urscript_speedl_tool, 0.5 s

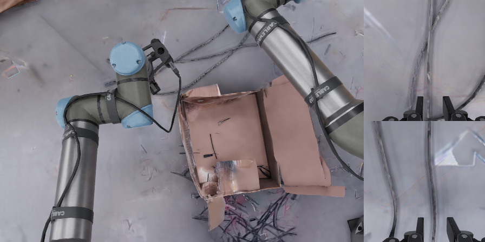R 145 1025 427, 0 100 0, -74 0 67, 31. L -191 1022 153, 0 100 0, 59 0 -81, 27. Camera 1062, -8 100 2, 100 8 0

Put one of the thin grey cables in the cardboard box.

speedl(in_tool([0.000, -0.001, 0.037, 0.01, 0.01, -0.03]), a=5) # right
rq_move(165) # right
speedl(in_tool([0.000, -0.001, 0.038, -0.01, 0.00, 0.03]), a=5) # left
rq_move(177) # left
